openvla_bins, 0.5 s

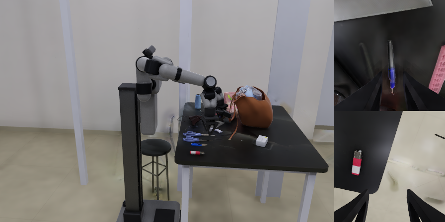R 215 104 1514, 1 94 35, 17 34 -92, 48. L 396 33 2186, 10 90 43, -67 -26 69, 26. Base. Camera 796, 0 -94 -34

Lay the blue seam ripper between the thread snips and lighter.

128 128 128 128 128 128 142 128 129 128 128 128 128 0 128 128 128
